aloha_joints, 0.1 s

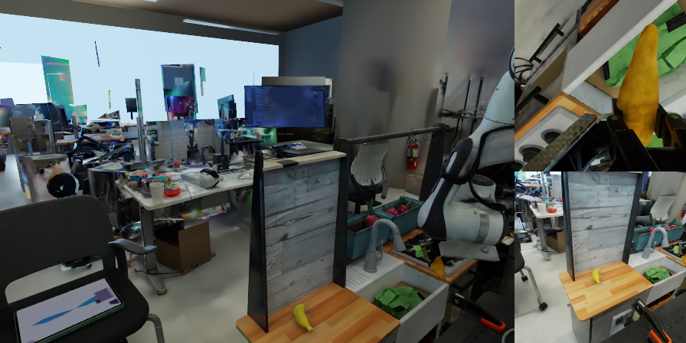R joints -30 45 1 -125 19 194 -7, 499 -333 117, 28 -24 -93, 67 74 1, 27. Camera 115 603 636, 81 -53 -25, -54 -84 0
[-0.518, 0.794, 0.010, -2.182, 0.339, 3.377, -0.120, 0.32]

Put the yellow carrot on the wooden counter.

[-0.534, 0.750, 0.054, -2.303, 0.310, 3.458, -0.143, 0.00]
